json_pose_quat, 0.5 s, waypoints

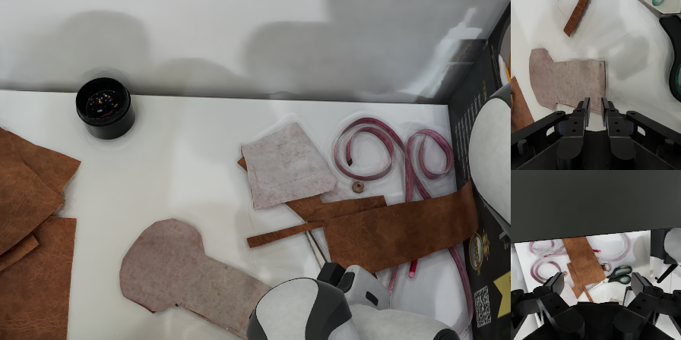R 326 -239 302, -2 1 -100, -100 5 2, 85. L 214 12 44, 22 54 -81, -34 -74 -58, 16. Camera 67 13 882, 42 4 -91, 9 -100 0
{"right": {"position": [0.326, -0.239, 0.302], "rotation": [0.001, 0.691, -0.723, -0.011], "gripper": 0.085}, "left": {"position": [0.214, 0.012, 0.044], "rotation": [0.301, -0.931, 0.198, -0.053], "gripper": 0.016}}

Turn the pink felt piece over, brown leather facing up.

{"left": {"position": [0.220, 0.013, 0.026], "rotation": [0.295, -0.932, 0.202, -0.064]}}
